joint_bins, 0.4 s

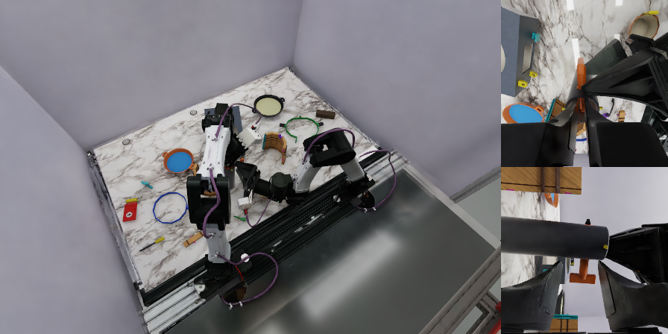R joints 70 122 41 83 34 -97, 269 78 117, 81 58 2, -7 6 100, 56. L joints -34 102 93 -70 17 57, 290 93 151, 0 -34 -94, -100 4 -1, 9. Camera -183 311 940, 45 -29 -85, -54 -84 0

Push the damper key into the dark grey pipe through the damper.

130 128 126 131 130 127 171 127 128 127 129 129 128 26
